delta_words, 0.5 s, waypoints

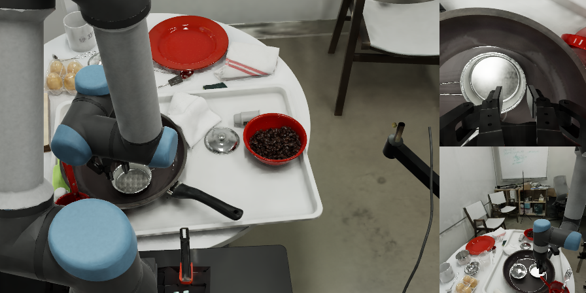R -240 996 742, 0 100 0, -85 0 -53, 29. Camera 1084, 0 77 63, 100 0 0

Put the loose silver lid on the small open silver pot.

R right 45 up 59 away 29 cw 10 open 4
